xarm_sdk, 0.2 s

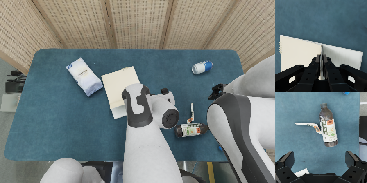R 331 -249 306, 1 0 -100, -100 0 -1, 85. L 446 -7 82, 52 24 -82, -71 -41 -57, 4. Camera 170 19 846, 37 3 -93, 9 -100 1
right.set_servo_cartesian([331.2, -249.1, 306.5, -179.4, 0.0, -90.0])
right.set_gripper_position(849)
left.set_servo_cartesian([446.1, -7.1, 82.4, -145.2, -2.2, -61.7])
left.set_gripper_position(41)

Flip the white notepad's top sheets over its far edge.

left.set_servo_cartesian([447.5, -6.3, 83.1, -144.8, -1.9, -61.6])
left.set_gripper_position(0)
